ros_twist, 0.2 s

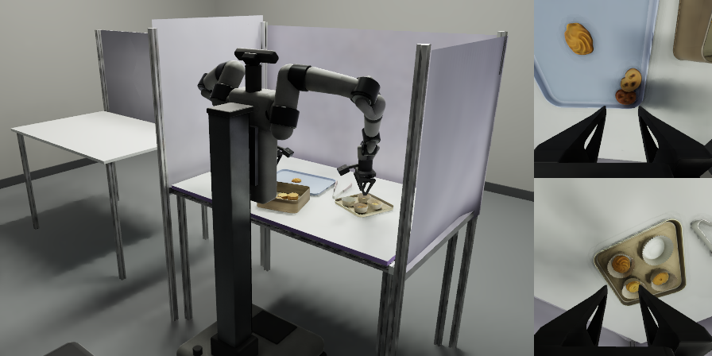R 367 -290 91, 1 0 -100, 73 69 1, 48. L 389 200 76, 2 0 -100, -99 -12 -2, 49. Base. Camera -1317 -1143 819, 73 59 -34, 63 -78 0

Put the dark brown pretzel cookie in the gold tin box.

right_twist: {linear: {x: -0.001, y: 0.000, z: 0.002}, angular: {x: 0.00, y: 0.00, z: 0.00}}
right_gripper: {position: 0.048}
left_twist: {linear: {x: 0.011, y: -0.006, z: -0.006}, angular: {x: 0.00, y: -0.01, z: 0.01}}
left_gripper: {position: 0.051}
cmd_vel: {linear: {x: 0.000, y: 0.000}, angular: {z: 0.00}}
